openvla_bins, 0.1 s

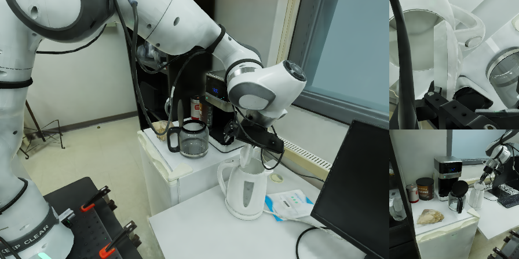R 160 54 712, -22 56 80, -95 -32 -4, 88. Camera 576, 0 -87 -50

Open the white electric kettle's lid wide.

128 128 128 128 128 128 255
